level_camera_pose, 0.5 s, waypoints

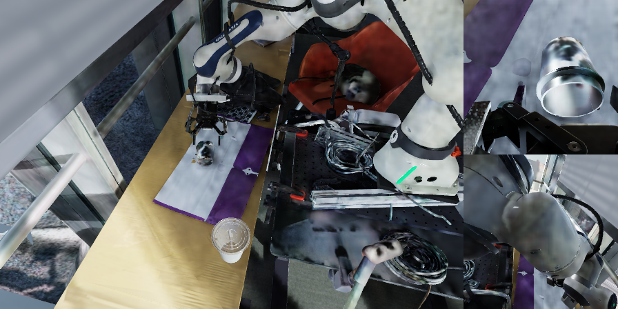R -92 702 647, -3 67 -74, -100 0 4, 89. Camera 753, 0 76 65, 100 0 0
R477675412497567426400500504089

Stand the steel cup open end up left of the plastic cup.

R476680408496568427400500505089
